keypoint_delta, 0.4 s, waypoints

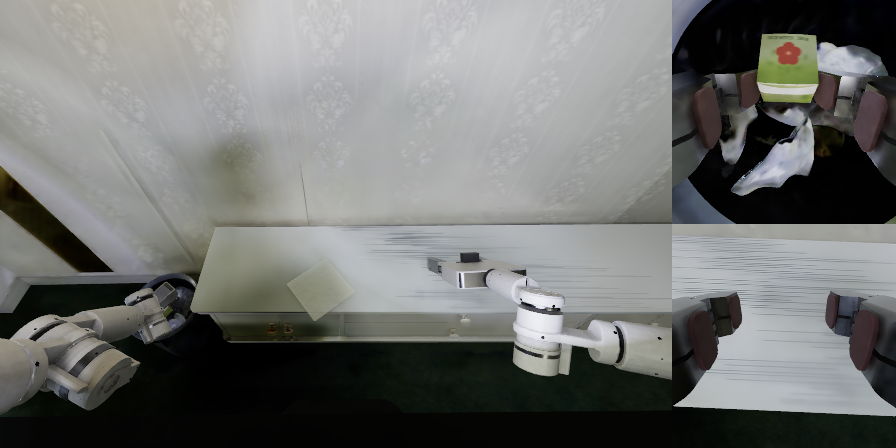R 330 844 525, 0 77 64, 100 0 0, 101. L -692 1154 507, -37 88 29, 60 -1 80, 54. Base. Camera 938, -2 78 63, 100 2 0

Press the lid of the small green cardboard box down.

R500499500503501499494501499 L499511500496501495502500502 B500500500
